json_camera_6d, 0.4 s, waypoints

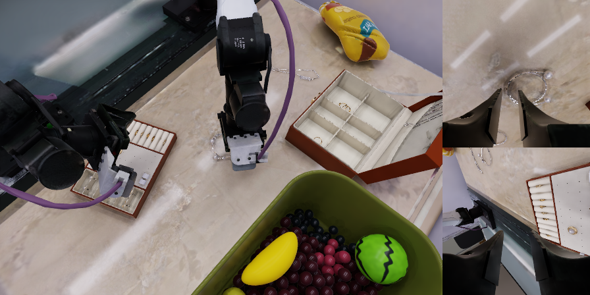R -184 -41 576, 64 -9 76, -46 75 48, 39. L 39 -11 669, 4 72 69, -99 12 -7, 24. Camera 622, 0 -45 -89
{"right": {"position": [-0.184, -0.041, 0.576], "rotation": [0.614, 0.660, -0.434, -0.463, 0.746, 0.479], "gripper": 0.039}, "left": {"position": [0.039, -0.011, 0.669], "rotation": [0.132, 0.684, -0.717, -0.990, 0.122, -0.066], "gripper": 0.024}}

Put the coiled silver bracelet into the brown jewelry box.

{"right": {"position": [-0.184, -0.041, 0.577], "rotation": [0.614, 0.659, -0.434, -0.463, 0.746, 0.478], "gripper": 0.040}, "left": {"position": [0.042, -0.012, 0.683], "rotation": [0.130, 0.697, -0.706, -0.991, 0.120, -0.063], "gripper": 0.024}}
